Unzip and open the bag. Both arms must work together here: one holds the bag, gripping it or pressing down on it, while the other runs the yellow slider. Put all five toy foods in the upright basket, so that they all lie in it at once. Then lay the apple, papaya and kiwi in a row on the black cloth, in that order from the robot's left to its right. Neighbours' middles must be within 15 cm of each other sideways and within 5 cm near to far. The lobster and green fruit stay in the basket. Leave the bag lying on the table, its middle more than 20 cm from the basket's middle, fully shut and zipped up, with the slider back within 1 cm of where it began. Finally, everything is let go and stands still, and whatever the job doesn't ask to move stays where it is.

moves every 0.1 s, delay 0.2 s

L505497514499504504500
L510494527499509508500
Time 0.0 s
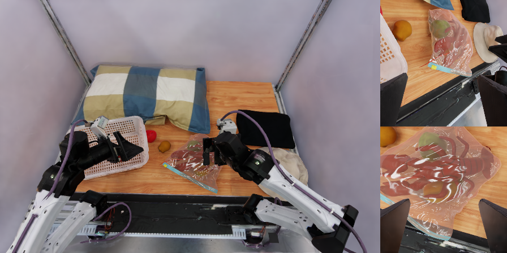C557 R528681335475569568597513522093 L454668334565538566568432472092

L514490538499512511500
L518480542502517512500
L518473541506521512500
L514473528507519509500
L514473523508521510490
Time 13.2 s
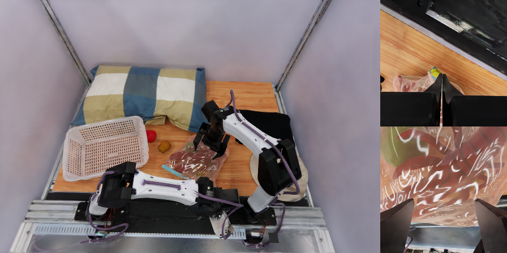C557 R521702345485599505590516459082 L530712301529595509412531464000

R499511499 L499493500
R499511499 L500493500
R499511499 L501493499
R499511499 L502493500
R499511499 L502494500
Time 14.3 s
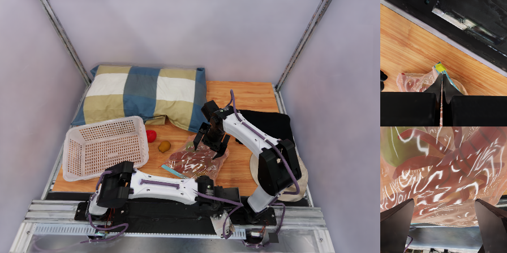C557 R521702345485599505590516459082 L530709300531595509412532464000

R499511499
R499511499
R499496499 L495498498503497497500
R499481499 L489495497506494494500
R500466499499499498500 L483493496509491492500
R500468499 L485495497509493494500
R510470499499496497500 L487495499510491493500
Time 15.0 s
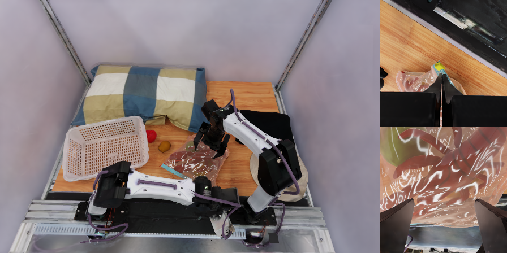C557 R521700346486599506590515459082 L529708300533594511414535462000

R523473498500492495500 L485497502511489492500
R532469501502490494500 L480499503513487492500
R541472506505487494500 L479496503514486491500
R547477508507485494500 L482493504514486490500
R551481507509482493500 L482494507514485489500
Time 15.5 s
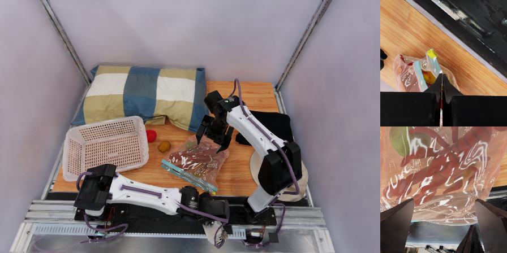C557 R524691348487599508592514463082 L523704296540589523421546459000

R538483504508485495500 L486498510512488492500
R537483505509484494500 L486499512512488492500
R539485505508483494500 L487499514513488492500
R546486508509482493500 L483499515514486491500
R538488506508486494500 L486499512512489493500
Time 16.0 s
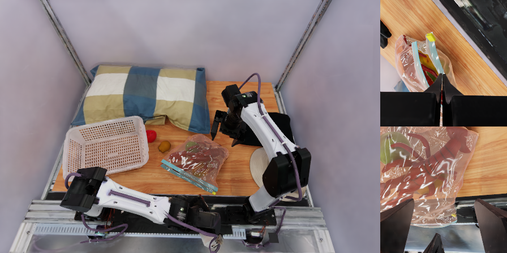C557 R539687352491599514597512477082 L518702296546581537432558456000

R537487506509485494500 L487499514512489492500
R537487508509483494500 L486499517513488491500
R544487511510482494500 L483500519514487491500
R535489510509486495500 L486500516512489493500
R534488511510484495500 L487498515513489492500
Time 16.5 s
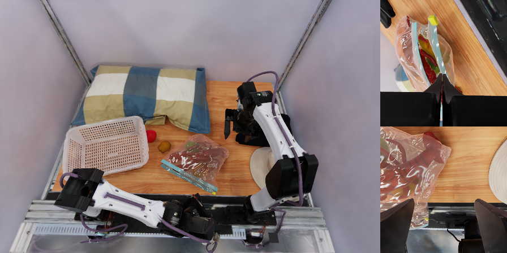C557 R553684354494598519599508492082 L513701299548573549442568455000

R534487513511482495500 L485497516514488491500
R541486515512481495500 L481498517515487490500
R532487513511485496500 L484498515513489493500
R517488510509488497500 L489501522513489492500
R502488507508491499500 L494504529513488491500
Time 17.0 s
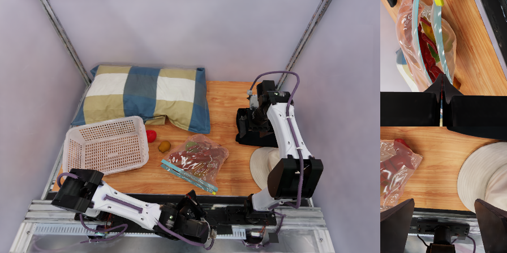C557 R569683357496597525600503506082 L509701302548563561453577457000

R497489506506493500500 L499512535512490493500
R496489505506495500500 L504517538510492496500
R496490504505496501500 L510509537507494495500
R497490504505497501500 L512503534505495494500
R497492504504498501500 L510487528502496490500
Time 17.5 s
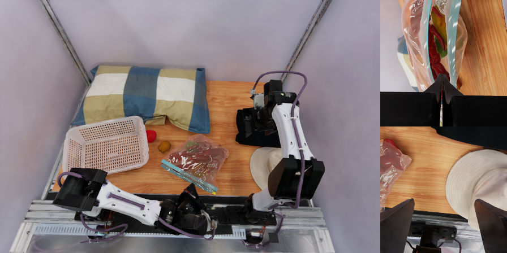C557 R573683359496596528599500513082 L510702310548554569466584458000

R498494504 L510476523499496487500
R499497503 L507476517498497488500
R500498503 L508466518497496484500
L511461521497495482500
L511467520497495484500
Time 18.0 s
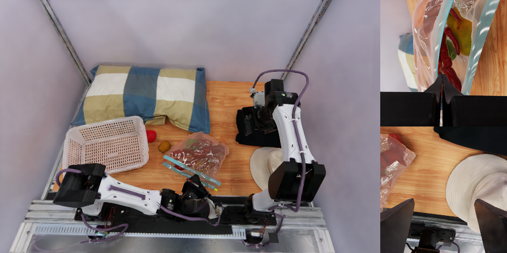C557 R572681359494595531599501516082 L513696318552549570479587455000

L513465524496495482500
L513468526495495481500
L512473524495495483500
L512475525496494484500
L510480523496495486500
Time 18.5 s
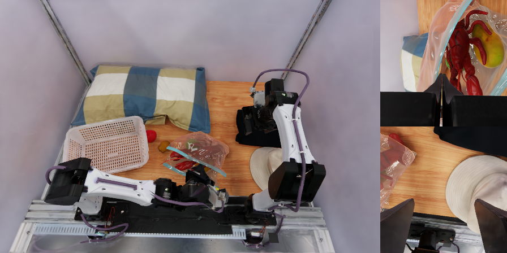C557 R572680360494595532599501516082 L517683324559542569498586449000

L509484521496495488500
L508487520497496489500
L505492516498496492500
L504495515498496493500
L503496514498496494500
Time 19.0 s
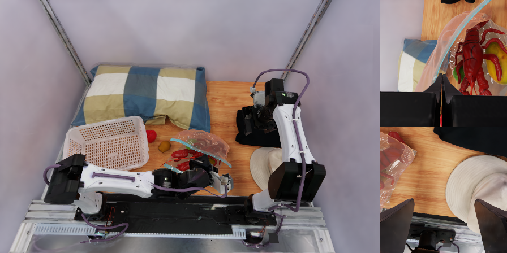C557 R572680360494595532599501516082 L521675330563537569513582444000

L503496515498496494500
L503495515499496494500
L503496515499496495500
L504496515499496495500
L503498513499496496500
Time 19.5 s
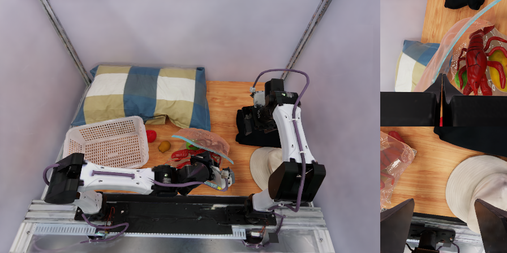C557 R572680360494595532599501516082 L522673332564534569519580443000

L502500511499497497500
L502503508500497498500
L502503507
L502503508500497499500
L502503508500497499500
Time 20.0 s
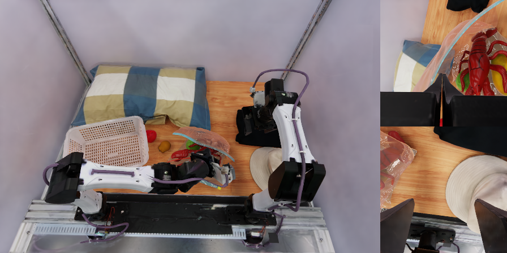C557 R572680360494595532599501516082 L523671334565533569521579442000

L502503507
L502505505
L502506502
L501504500
hold
L500497500
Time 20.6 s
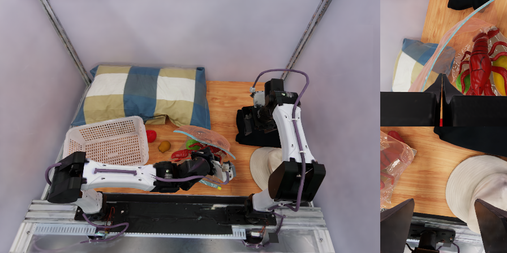C557 R572680360494595532599501516082 L523673336563533570523578442000

L500497500
L500498499
L500498499
hold
hold
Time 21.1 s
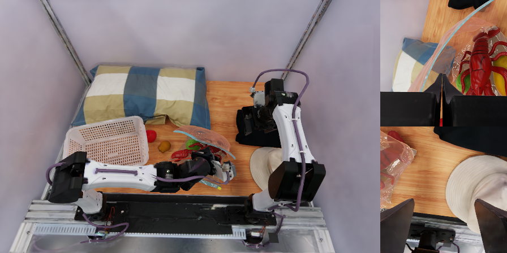C557 R572680360494595532599501516082 L523673336563533571524578443000

hold
L489499489
L477499480501499500500
L475499479
L469506473496497499514
L468513472490495497506
L467522472487495498505
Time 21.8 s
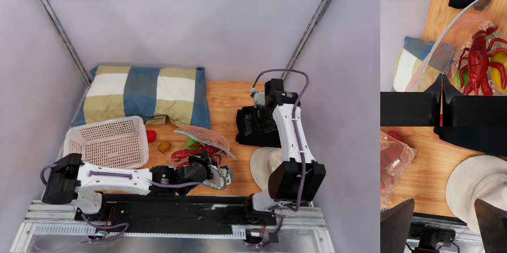C557 R572680360494595532599501516082 L520671331564531571525578443000

L471529476481496498504
L477530484477496498510
L481530491475496497517
L484529493473497496510
L484524496473498494515
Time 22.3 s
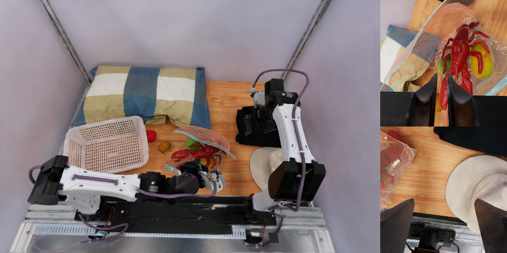C557 R572680360494595532599501516082 L514673323564536568535565433013

L485520497472498492509
L483521499472499490515
L481525499472500490509
L475533502474501491516
L473535503477502493511
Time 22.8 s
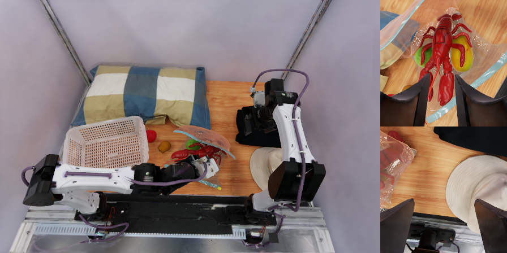C557 R572680360494595532599501516082 L511677324565547560546538420035

L477530501482502494508
L485525499486503494500
L491522496489503494500
L493523497490503496500
L492521498491502497500
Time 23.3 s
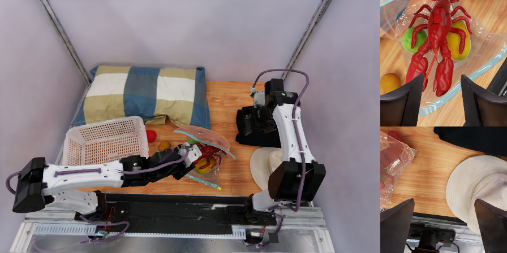C557 R572680360494595532599501516082 L502686329568553551552516416048

L493517498493502497500
L493517497494502498500
L493517497494503498500
L492516498494502498500
L492515498495502498500
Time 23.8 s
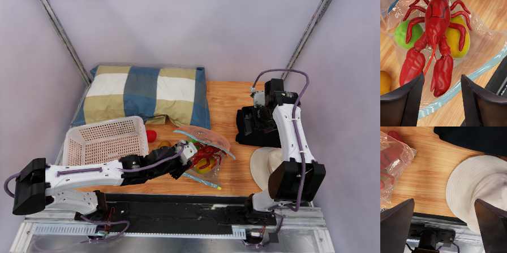C557 R572680360494595532599501516082 L501690330569554548553508415048

L493513496496502499500
L494510494497503500500
L495508494497503500500
L494508495498503500500
L494508495498502500500
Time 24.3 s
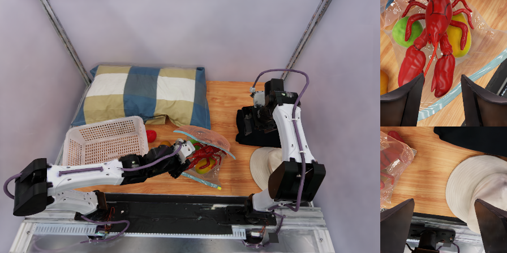C557 R572680360494595532599501516082 L500692331570554547553504416048

L494508495498502500500
L495508495498502501500
L497505497
L499503499
L499502499
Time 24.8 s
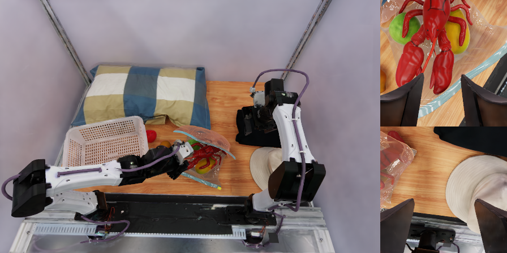C557 R572680360494595532599501516082 L499694330571554545552503415048

L499502500
hold
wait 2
L504504503499500496500
L508508505498501491500
L508513506498501492500
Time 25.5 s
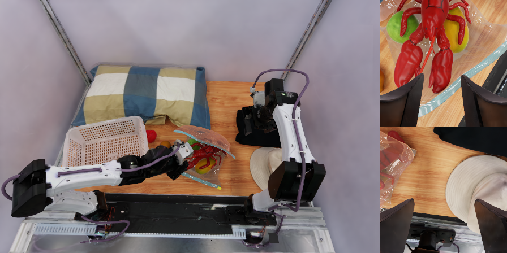C557 R572680360494595532599501516082 L499694330571555544552502414048

L510516506498500494500
L513515505499501497500
L513516505
L511516505
L509515504500500500500
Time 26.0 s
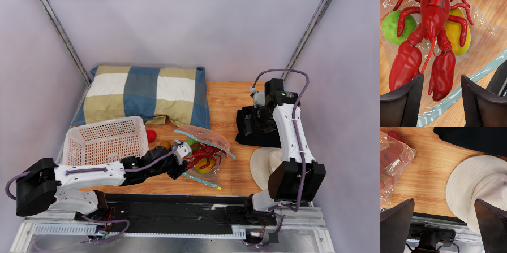C557 R572680360494595532599501516082 L500700332574552543552498414048

L508513503
L506509502
L505510502
L505511502
L505513502499500501500
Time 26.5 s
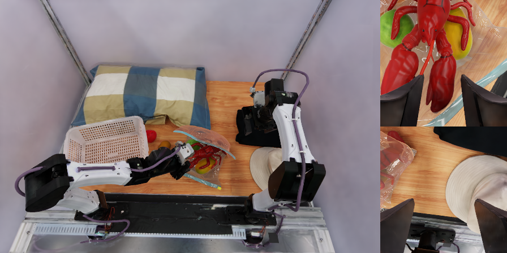C557 R572680360494595532599501516082 L502703333574551543551497414048

L505514502
L504510501
L503508501
L502506500
L502506500
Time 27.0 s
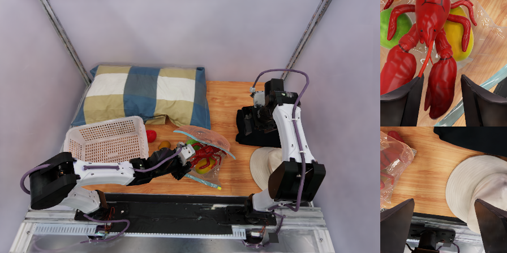C557 R572680360494595532599501516082 L503706333574552543551497414048

L501506500
L501507500
L501506500
L501504500
L500503499
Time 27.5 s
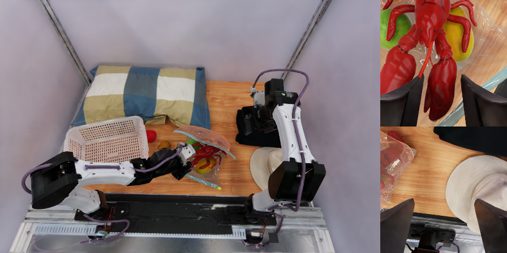C557 R572680360494595532599501516082 L504706333574551543551497414048

L499502499
L499502499
L499502499
L499502499
L499502499
L499502499
L499502499
L499502499
L499502499
L499502499500500502460
L499502499500500502460
L500501500500500501462
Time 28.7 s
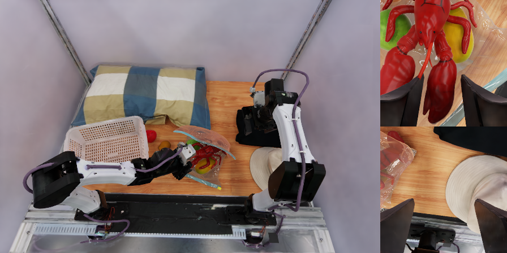C557 R572680360494595532599501516082 L504707334574551543552497414043

L500500500500500501469
L500500500500500501470
L500500501500500501470
hold
hold
hold
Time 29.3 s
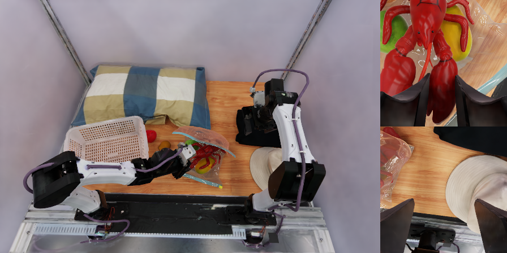C557 R572680360494595532599501516082 L504707333574552542551497414031

hold
hold
L498496499496500507490
L496492499492500514490
L494484497489500518490
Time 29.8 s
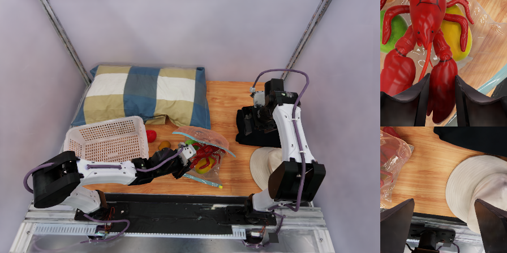C557 R572680360494595532599501516082 L504707333574553542551497414031

L490479496489499519490
L486475494492499514490
L484473493494499508490
L481475490497499503490
L480471489
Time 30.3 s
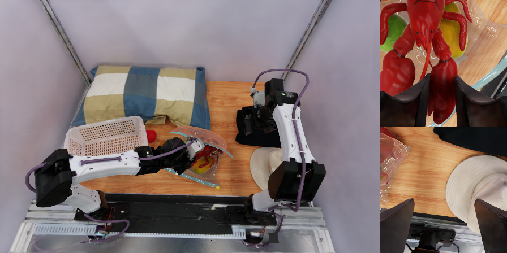C557 R572680360494595532599501516082 L503700333562570535551498414030

L487471493500499496490
L496474497501499494490
L504479501502499493490
L508480503503499492490
L509480503503499492490
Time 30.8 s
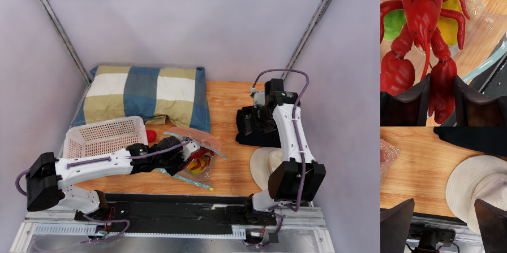C557 R572680360494595532599501516082 L496698329556576532551499414029

L509479503503499492490
L509480503503499492490
L508481504503499493490
L507485504503499494490
L507491504502500496490
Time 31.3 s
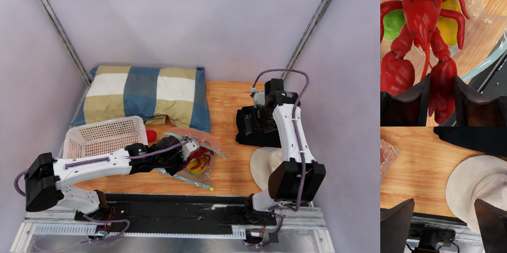C557 R572680360494595532599501516082 L496696329557575533552498415029

L505497503
L504498503
L504499502
L503500501
L502500501
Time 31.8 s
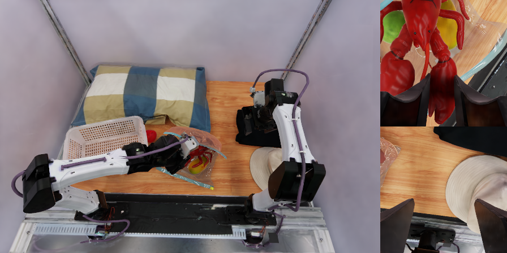C557 R572680360494595532599501516082 L497693329560572534552497415029

hold
L500502500
L500502500
L500502500
L499502500
L499503500
L499503499
L499503500
L493499491497500501490
L489495484495500501490
L487494482494501501490
L480483474492500500490
